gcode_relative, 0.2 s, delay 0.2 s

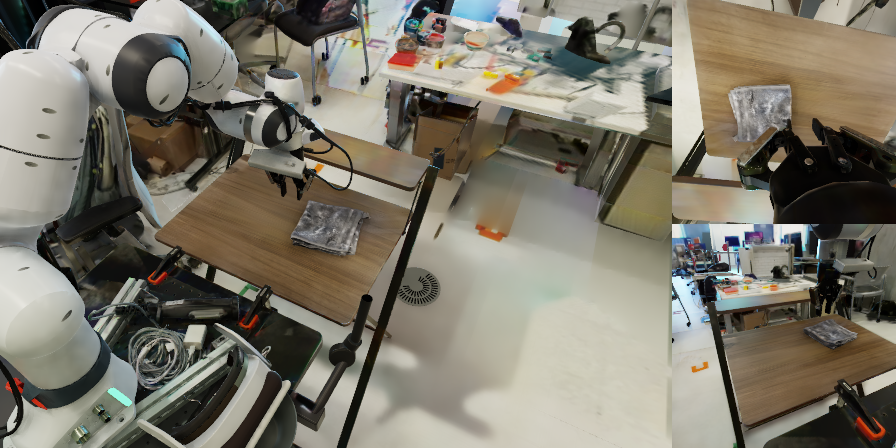R 636 0 138, -1 1 -100, -19 98 1, 42. Camera -90 -563 946, 60 35 -71, 50 -87 -1

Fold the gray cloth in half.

G91 G1 X3.4 Y-1.4 Z-8.1
